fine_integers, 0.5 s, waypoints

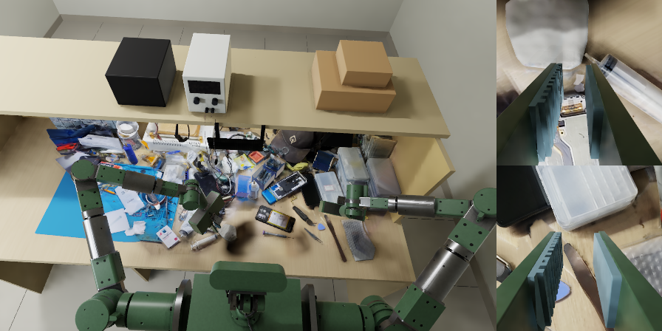R 437 -352 100, 46 -7 -88, -18 -98 -1, 21. L 356 132 41, -14 -25 -96, -88 47 0, 15. Camera -108 11 1195, 56 0 -83, 4 -100 3
43689,-35165,10039,30044,-2680,7452,2109,35581,13151,4102,14852,-24702,2174,1536

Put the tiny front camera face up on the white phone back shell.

43680,-35160,10035,30016,-2769,7346,1989,35590,12952,2902,14883,-24723,2114,1471
